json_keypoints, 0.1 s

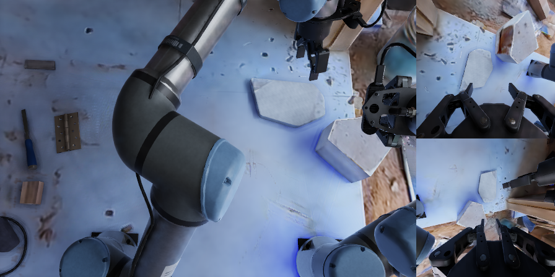R 335 -332 333, 39 -3 -92, 92 -8 39, 30. L 504 -226 207, -34 -9 -94, -91 -22 35, 87. Camera 74 16 973, 29 2 -96, 3 -100 -1
{"right": {"points": [287.8, -327.8, 443.4, 312.0, -330.0, 323.3, 357.6, -333.8, 342.8]}, "left": {"points": [545.4, -215.4, 319.1, 455.5, -237.7, 225.9, 553.0, -214.6, 187.9]}}

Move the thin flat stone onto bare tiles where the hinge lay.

{"right": {"points": [287.8, -327.8, 443.4, 311.9, -330.0, 323.2, 357.7, -333.8, 342.9]}, "left": {"points": [584.4, -238.3, 207.1, 493.7, -259.8, 114.4, 591.5, -237.0, 75.8]}}
